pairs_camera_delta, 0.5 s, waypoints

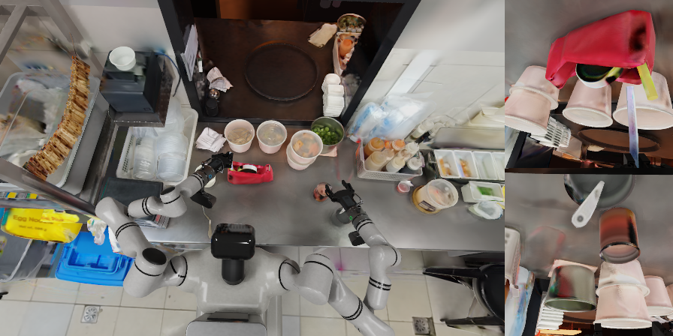R 325 70 1051, -21 -58 79, -96 26 -6, 62. L -91 -51 1072, 47 -46 75, -88 -34 34, 8. Camera 1185, 2 -40 -92

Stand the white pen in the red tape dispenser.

R: position x=+0 y=+0 z=+0 rotation rx=+0.1 ry=-0.2 rz=+0.1 grip=+1 | L: position x=+8 y=+12 z=+3 rotation rx=+13.8 ry=+3.3 rz=+8.9 grip=-8
